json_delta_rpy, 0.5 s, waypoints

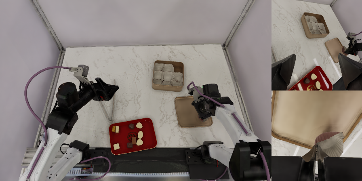R 202 -295 65, 33 9 -94, 45 -89 7, 2. L 243 154 303, 79 -58 -20, -41 -74 53, 87. Camera -160 11 969, 49 3 -87, 1 -100 -3

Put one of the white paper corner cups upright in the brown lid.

{"right": {"position": {"x": -0.7, "y": -0.1, "z": -27.8}, "rotation": {"roll": 0.4, "pitch": -0.4, "yaw": 0.4}}, "left": {"position": {"x": 0.0, "y": 0.0, "z": 0.2}}}
